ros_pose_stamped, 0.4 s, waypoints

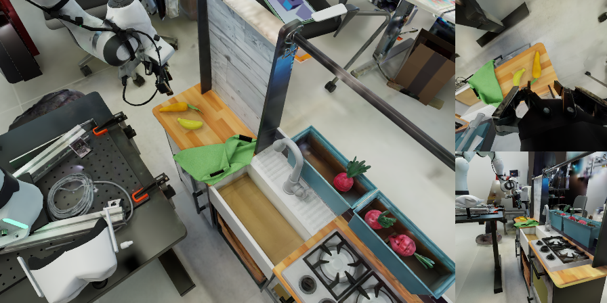R 539 204 133, 18 -7 -98, 43 90 1, 60. Camera 306 -534 970, 27 42 -87, 84 -55 -1
pose: {position: {x: 0.5390, y: 0.2040, z: 0.1330}, orientation: {x: 0.218, y: 0.971, z: -0.014, w: 0.095}}
gripper: {position: 0.0595}

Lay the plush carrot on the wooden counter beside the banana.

pose: {position: {x: 0.5406, y: 0.2044, z: 0.1345}, orientation: {x: 0.221, y: 0.971, z: -0.021, w: 0.093}}
gripper: {position: 0.0604}
